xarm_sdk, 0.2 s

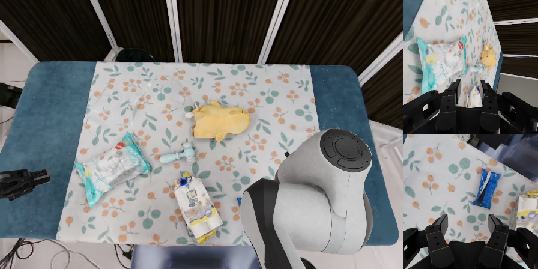R 348 -205 197, 0 0 -100, -50 86 0, 60. L 350 432 184, 47 -74 -47, 25 -40 88, 30. Camera 229 -11 842, 38 2 -92, 5 -100 0
right.set_servo_cartesian([347.7, -205.5, 197.1, 179.9, -0.1, -149.9])
right.set_gripper_position(599)
left.set_servo_cartesian([349.5, 431.9, 184.2, 118.1, 0.1, 32.5])
left.set_gripper_position(297)

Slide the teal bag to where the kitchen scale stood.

right.set_servo_cartesian([347.6, -205.7, 197.3, 180.0, -0.1, -149.9])
left.set_servo_cartesian([350.1, 433.4, 181.3, 118.2, 0.3, 32.4])
left.set_gripper_position(296)
